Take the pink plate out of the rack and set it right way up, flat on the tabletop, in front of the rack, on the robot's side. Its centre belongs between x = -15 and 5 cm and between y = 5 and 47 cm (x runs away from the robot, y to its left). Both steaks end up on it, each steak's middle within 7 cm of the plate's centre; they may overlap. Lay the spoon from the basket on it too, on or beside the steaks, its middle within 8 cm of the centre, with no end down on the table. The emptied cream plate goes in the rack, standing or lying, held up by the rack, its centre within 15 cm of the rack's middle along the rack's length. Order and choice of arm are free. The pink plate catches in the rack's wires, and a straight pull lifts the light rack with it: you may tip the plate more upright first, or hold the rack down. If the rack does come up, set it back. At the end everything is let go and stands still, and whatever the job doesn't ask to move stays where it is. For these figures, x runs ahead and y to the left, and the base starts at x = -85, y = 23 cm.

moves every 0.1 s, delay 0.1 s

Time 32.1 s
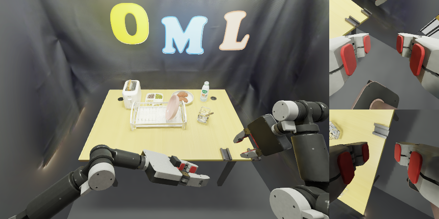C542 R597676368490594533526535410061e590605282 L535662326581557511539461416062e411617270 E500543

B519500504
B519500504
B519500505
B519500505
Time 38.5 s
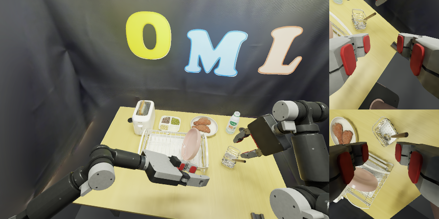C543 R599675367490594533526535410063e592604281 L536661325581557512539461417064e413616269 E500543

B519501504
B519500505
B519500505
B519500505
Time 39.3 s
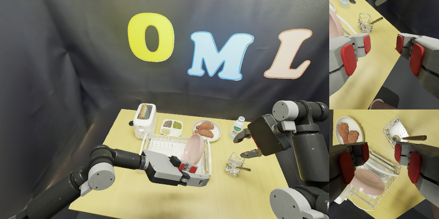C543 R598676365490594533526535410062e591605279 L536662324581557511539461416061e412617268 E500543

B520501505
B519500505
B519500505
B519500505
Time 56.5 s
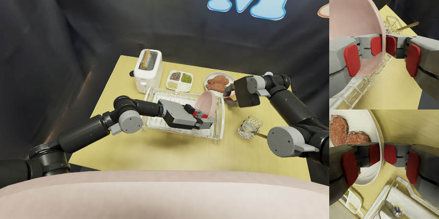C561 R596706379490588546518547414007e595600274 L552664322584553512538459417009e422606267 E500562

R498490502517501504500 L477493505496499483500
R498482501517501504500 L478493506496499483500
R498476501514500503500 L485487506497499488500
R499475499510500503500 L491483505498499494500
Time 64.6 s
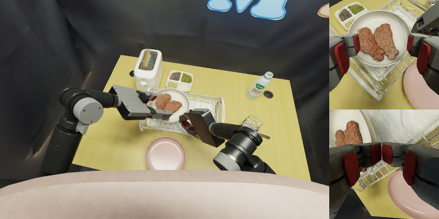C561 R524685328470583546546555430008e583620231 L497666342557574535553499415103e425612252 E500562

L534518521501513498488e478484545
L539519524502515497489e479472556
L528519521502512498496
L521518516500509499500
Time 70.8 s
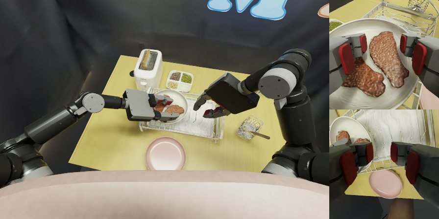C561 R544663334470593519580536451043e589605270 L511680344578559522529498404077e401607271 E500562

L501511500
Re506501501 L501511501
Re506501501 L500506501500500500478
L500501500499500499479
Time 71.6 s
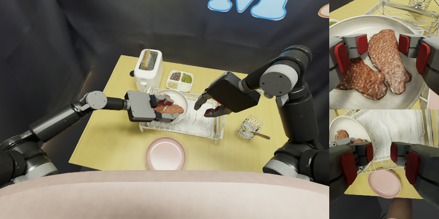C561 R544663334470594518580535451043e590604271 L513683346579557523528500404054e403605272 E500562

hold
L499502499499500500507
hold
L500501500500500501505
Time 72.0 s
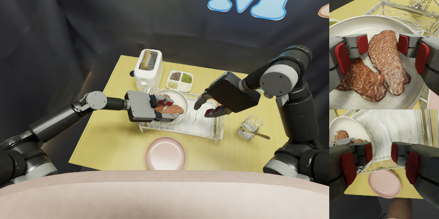C561 R544663334471594518580535451045e591604272 L513683346579557523528499404054e403605272 E500562

hold
hold
hold
hold
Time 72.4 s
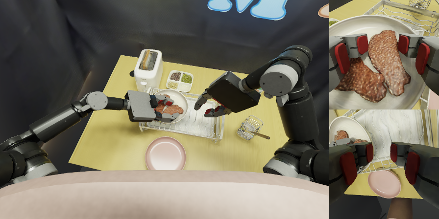C561 R544663334470594518580535451042e591604272 L513683346578558523528500404054e403605272 E500562

hold
hold
hold
L499493500
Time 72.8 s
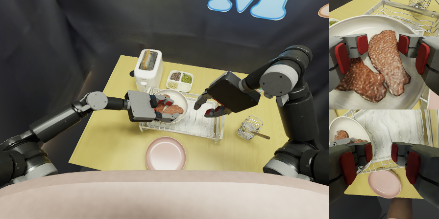C561 R544663334470594518580535451046e591604272 L513683346578558523528500404054e403606272 E500562

L499485500
L499476499
L500467500
L500469500
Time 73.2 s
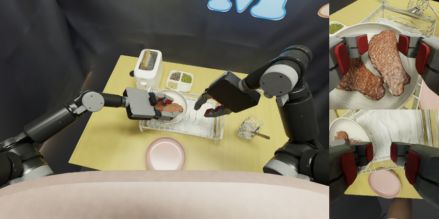C561 R544663334470594518580535451042e591604272 L512676345578558522529499404054e400606271 E500562

L500474500
L500486501
L500497501
hold
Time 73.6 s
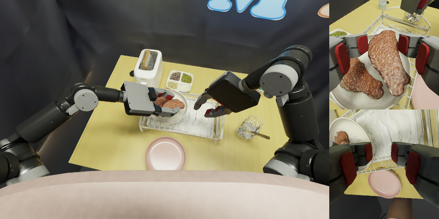C561 R544663334470594518580535451046e591604272 L512667345578558522528499404054e398606271 E500562

hold
hold
hold
hold
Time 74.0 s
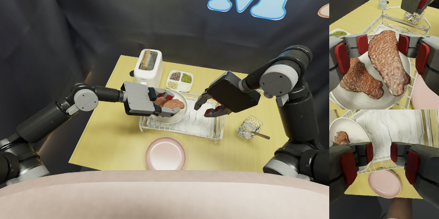C561 R544663334470594518580535451042e591604272 L512667345578558522528499404054e398606271 E500562

hold
hold
hold
hold
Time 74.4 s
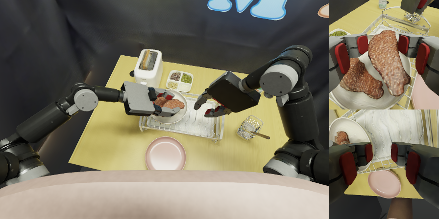C561 R544663334470594518580535451046e591604272 L512667345578558522528499404054e398606271 E500562

hold
hold
hold
hold
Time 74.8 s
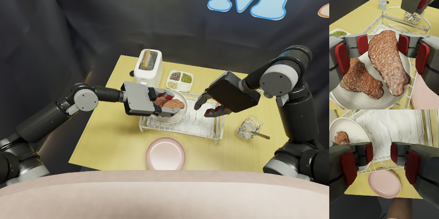C561 R544663334470594518580535451043e591604272 L512667345578558522528499404054e398606271 E500562

hold
hold
hold
hold
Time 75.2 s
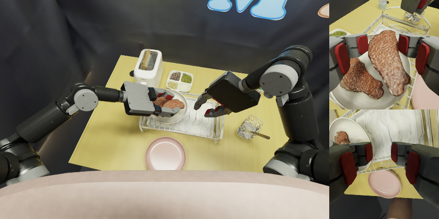C561 R544663334470594518580535451045e591604272 L512667345578558522528499404054e398606271 E500562

hold
hold
L500499482
L500499465500499499500
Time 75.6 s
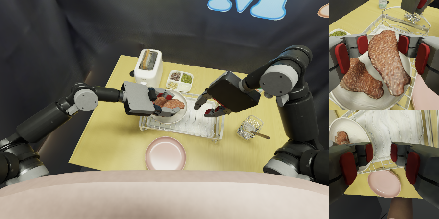C561 R544663334470594518580535451043e591604272 L512667344578558523528499404054e397607269 E500562

L500501448
L500500438499499500500
R485505496500506500500 L500500435
R469511493500512500500 L501500436500499500500
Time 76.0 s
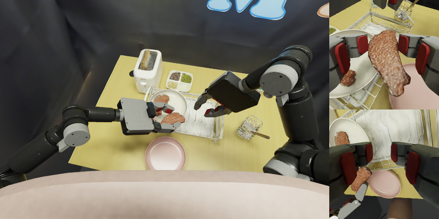C561 R543664334471594519579535449045e589605271 L512666322578558524530499405054e393617251 E500562

R458517490500514500491 L501507437e505514433
R453520489500515500490 L501511438499499499500
R465530497500509501492e493505491 L500528452
R479539505500503500493e509504499 L500544464
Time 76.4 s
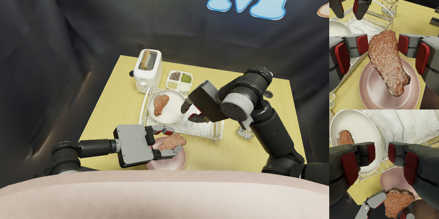C561 R525671332475593525567536435027e579608264 L512670296578557525532499405054e394622225 E500562

R493532506 L497552479
R497521503 L497554489e501499492
R497515503 L497550494e503500499
R497513503 L498542497
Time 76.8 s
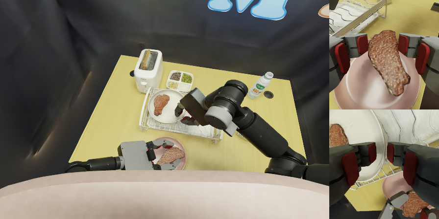C561 R521683334476594526566535433026e581609264 L511691288578558525531499405054e392621217 E500562

R498510502500500500483e507499505 L499532498
R500506501500500500485e508499505 L499523500
R501504501 L500511500500499501526
R499503501500500500506 L499503500500500501526
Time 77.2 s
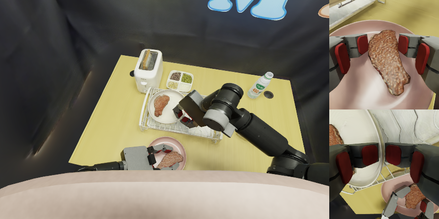C561 R521687334476594525565535433004e583609264 L511704287577558525532498405063e393621220 E500562

L500500500500500500506e498500502
hold
R500500500500500500506
R500500500500500500505
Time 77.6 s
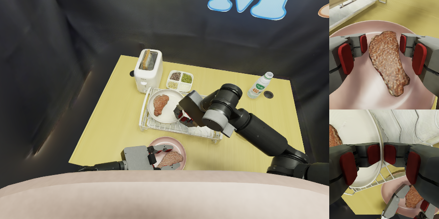C561 R521687334476594525566535433006e583609265 L511703288577558526532499405075e393621220 E500562

hold
hold
hold
hold
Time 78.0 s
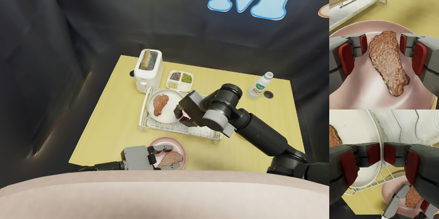C561 R521687334476594525566535433007e583609265 L511703288577558526532499405075e393621220 E500562

hold
hold
hold
hold
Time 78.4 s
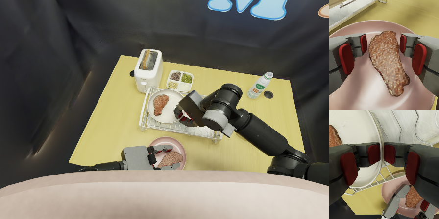C561 R521687334476594525566535433007e583609265 L511703288577558526532499405076e393621220 E500562

hold
hold
hold
R499498501504500505500 L499483500
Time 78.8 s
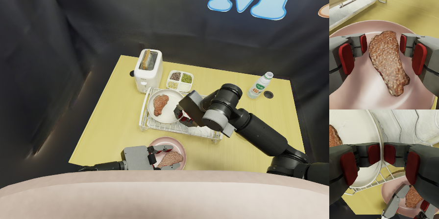C561 R521687334476594525566535433007e584610263 L511703288577558526532499405076e393621219 E500562

R498496502509500509500 L498467501
R500497500512500511500 L491459505500499500505
R499497500513500513500 L485454509499498501500
R501489499512500513500 L476461518499497502507
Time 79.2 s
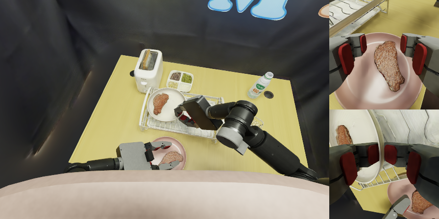C561 R519684337463584539559554440007e592617251 L508689289576559526533498406078e391620216 E500562

R502479498512500513500e522512450 L468469525499496503508
R499476494510505509500e498508447 L464473528499496504507
R497476490507510506500 L464474529499496504510
R492477487504514505500 L464474529499495504508
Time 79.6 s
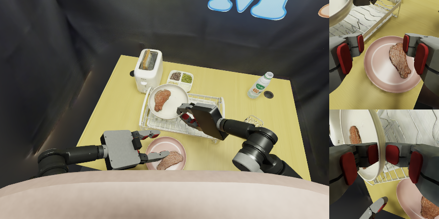C561 R520675336453569555546572449007e598621230 L494676299572564528538498408091e384619221 E500562

R492479485502517503500 L463474529499495503507
R492480488508513506500e471486442 L468477525500496503505
R494484492514508509500e493482436 L470485519501499505506
R500493492517503510500 L483494509501501504500e474470531
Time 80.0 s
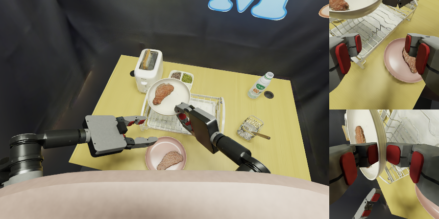C561 R516664333460557572528582451007e584618208 L480665310567567532546497411100e363608242 E500562

R501495494519500511500 L495499504
R500500494517499509500
R500507492509499506500e451471488 Le501501498
R502505494503501503500e479487497 Le501501498
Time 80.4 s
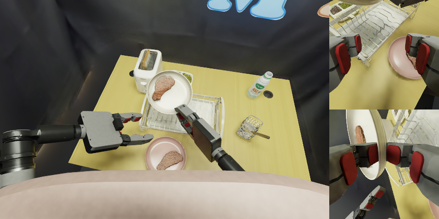C561 R515660332454532583517595473007e575607192 L477664312565568533546499411100e357601249 E500562

R504502497502502502500
R500493499511501507500
R501491500519501511500
R503493501520501512500
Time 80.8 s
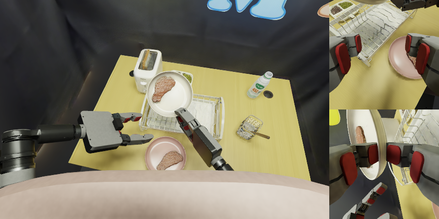C561 R515659330453516587508599486007e569605194 L477664312565568533546499411100e357601249 E500562

R503497502515500509500
R501498502511500506500e523523537
R499498501506499503500e515513520
hold
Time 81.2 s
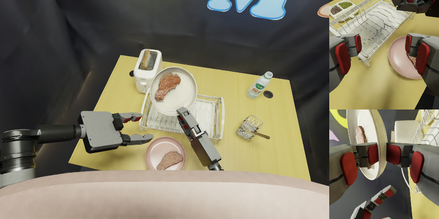C561 R516656331453492588496600508007e575614208 L477664312565568533546499411100e357601249 E500562

hold
hold
hold
hold
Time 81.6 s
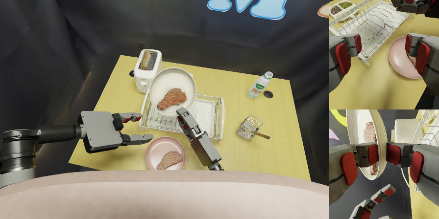C561 R516657331453491588496600508007e576615210 L477664312565568533546499411100e357601249 E500562

hold
hold
R501505500495500497500
R502511500490499494500
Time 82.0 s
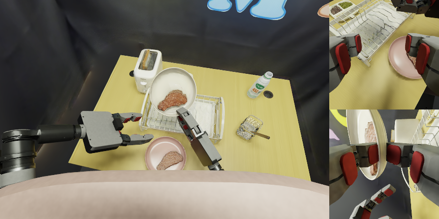C561 R516657331452493588497600507007e576614208 L477664312565568533546499411100e357601249 E500562

R506516500485498491500
R507520501482498488500e511490465
R507522500480497487500e526500476
R505522499478496487500
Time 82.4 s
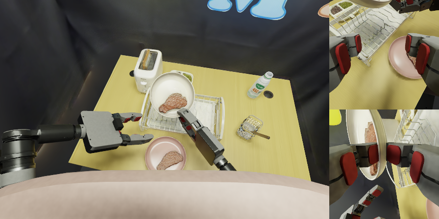C561 R518666332451522584512598481007e579611197 L477664312565568533545499411100e357601249 E500562

R507519502481497486500
R503509501489498492500
R501509501488496491500
R503519500483497489500
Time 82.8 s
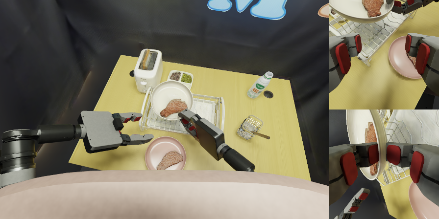C561 R521673332454551573528586457007e595617203 L477664312565568533545499411100e357601249 E500562

R501515502484497489500e488510551
R499512503486499490500e470504541
R498509504488500492500
R498511503488500492500
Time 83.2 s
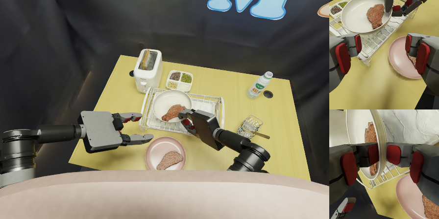C561 R522681332462573556541568439007e592621225 L477664312565568533546499411100e357602249 E500562

R498511503488500492500e467491540
R498509503489500493500e472489536 L508501512499499501500
R497508503490500494500 L515501524499498502500
R498503503495500496521 L522499534500497502505e539518521
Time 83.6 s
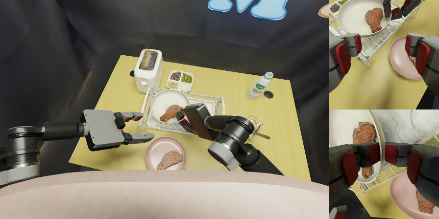C561 R521686332471586542549550429007e582619240 L479665315564570533546499411100e361603252 E500562

R499499502500500499521 L526500538499496502505e549519522
R503488495500500500505e507502502 L528498539498496502500
R508478489e507502502 L528498540499496502500
R508475490 L523498535500497502500e544504517
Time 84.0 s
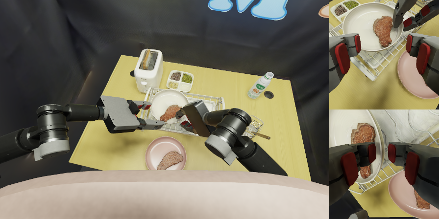C561 R522683330474588539550547427028e580617245 L490666331559573534551499414103e379607263 E500562

R506476490 L519499528500498502505e542505509
R518479496499505500500 L512498514499498500505
R530482503497509500500 L504498503
R539481505495512500500 Le511508491
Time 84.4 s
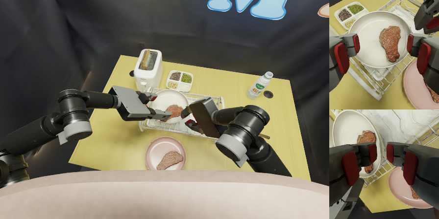C561 R529674327476589539546546424027e579616246 L496666341557574536554500416106e392608268 E500562

R544478506494514499500 Le514510488
R545477507495515499500e502490527
R545476507495515500500e506489529
R548480503494516499500
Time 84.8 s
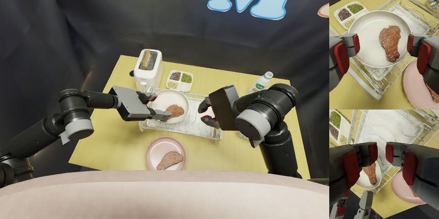C561 R548665329485593535529538412023e578613254 L496666340556574536554499416106e395610266 E500562

R548482499493518499506 Le513508489
R547488491492521498510 Le515509488
R546493485491524498500
R546496481490525499505e508491517
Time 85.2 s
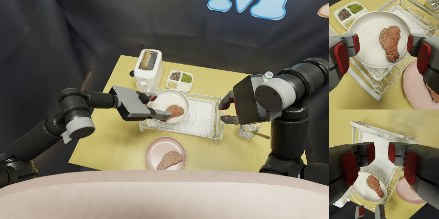C561 R570659326496596526501526403032e578607264 L496666340557574536554499416106e398612264 E500562

R546498479490525499506e513491517
R547498479490525498507
R546498479490525498507 Le510505492
R544498481490524498505 Le511505492
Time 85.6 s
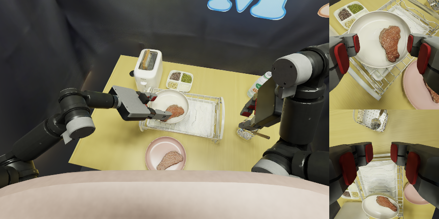C561 R590658317505599510464511407042e582603270 L496666341556575536554499416106e398612263 E500562

R543498481491523498505
R533499485493518499500
R523499490495513499500
R512499495498506499505
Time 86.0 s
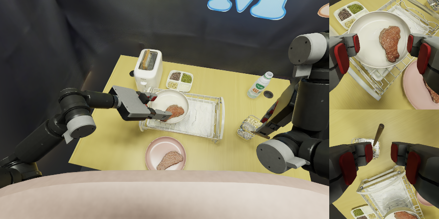C561 R606658309508600495438501422044e587599275 L496666340557574536554499416106e400613262 E500562

R503500499499501500506
hold
hold
hold
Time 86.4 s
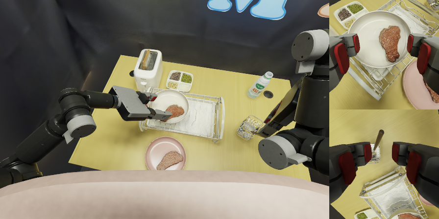C561 R608658308508599493435500424049e588598276 L496666340556574536554499416106e401613262 E500562

hold
hold
hold
R501502501499505499500 L508507503502504496490
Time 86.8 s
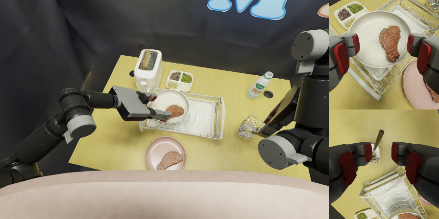C561 R608658308508599493435500424047e588598276 L496666340556575536554499416106e400613261 E500562

R503503503498511498500 L516514505504507493490
R505503504498515498500 L519521506504508491488
R506504504497516498500 L523523507504510490490
R505504504497516498500 L517522507503508492495
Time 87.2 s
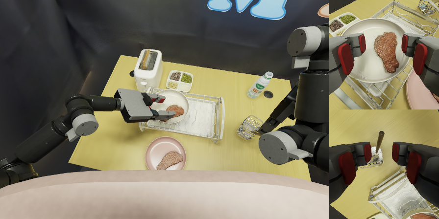C561 R610659309509599488422500437049e588596278 L505672342569564532543499410084e397613261 E500562

R505504504497517498500 L513519507502505494494
R506504504497517498500 L507515504501502497500
R506504504497516498500 L501512501
R505520499498512499492 L501510500
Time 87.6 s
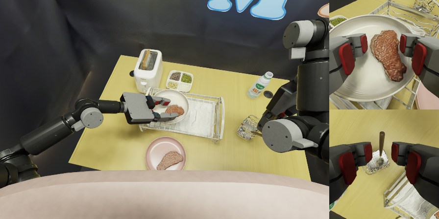C561 R612661311508598481409500459047e589592281 L509680344576559529537498407077e396611265 E500562

R505535494498507499491 L501509500
R504536491498503500500 L500510500
R502531492 L501510500
R502526493 L501506501500500500481
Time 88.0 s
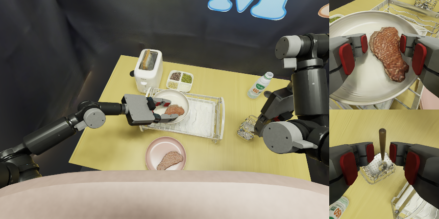C561 R614674310507597478405500468038e591595279 L510683345576558530537500407076e398610265 E500562

R502522493 L500502500499500500478
R501512496500500500480
R500503498500500500480 L500500500500500500508
R500500500
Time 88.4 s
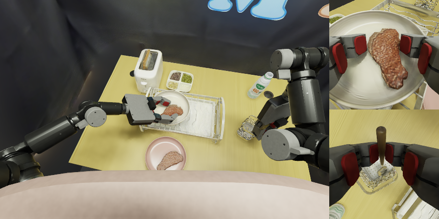C561 R614681308507597478405500468016e591599275 L510683345576558529537499407056e398610266 E500562

L500501500500500500506
hold
hold
L499501500500500500505
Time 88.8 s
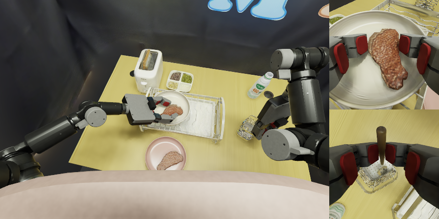C561 R614681308507597478405500468015e591599275 L510683345576558530537499407054e398610266 E500562

hold
hold
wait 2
L500492500
L500484500
